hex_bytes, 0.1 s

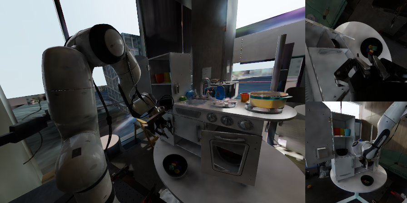R 73 413 635, 49 82 -28, -86 50 -4, 40. Camera 681, -3 24 97, 99 11 0

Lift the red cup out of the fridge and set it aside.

6FF7546897B770E9278BD
